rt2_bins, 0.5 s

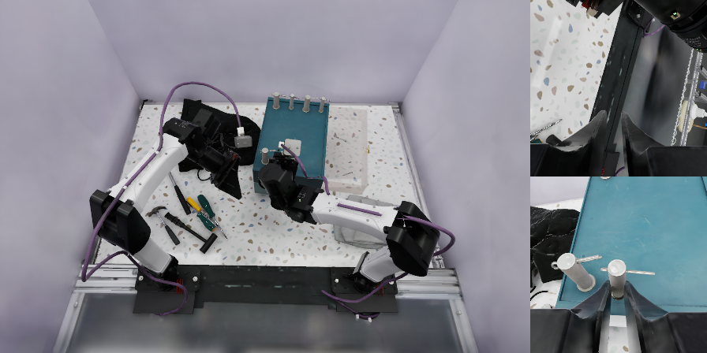R 316 -45 217, 98 -4 -22, -6 -99 -12, 13. L 192 75 239, -26 -77 -58, -69 -27 67, 13. Camera -184 -15 979, 50 2 -87, 2 -100 -1

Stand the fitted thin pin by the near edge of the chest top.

0 135 127 121 124 129 126 255 142 146 121 133 64 106 217
